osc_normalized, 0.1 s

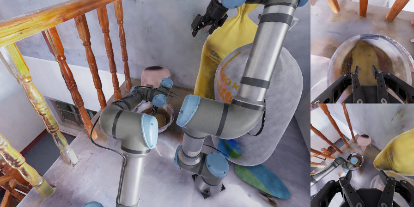R 373 -354 722, 48 3 -88, 3 -100 -2, 87. L 543 -167 121, 21 27 -94, 86 -50 5, 46. Camera -278 136 997, 69 -28 -67, -37 -93 0

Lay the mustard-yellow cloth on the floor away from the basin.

[0.000, 0.000, 0.000, 0.000, 0.000, 0.000, -0.99, -0.005, 0.004, -0.003, -0.004, -0.008, 0.000, -0.05]
